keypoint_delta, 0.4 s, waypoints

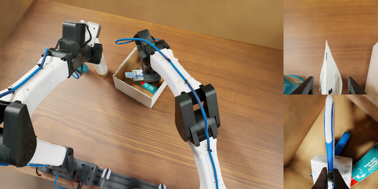R 44 759 458, 6 96 29, 8 28 -96, 8. L -170 647 492, 16 70 69, 97 1 -23, 42. Camera 823, 0 90 43, 100 -1 0

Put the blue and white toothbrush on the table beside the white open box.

R482470506501502492500497507 L493473471496500500505501498
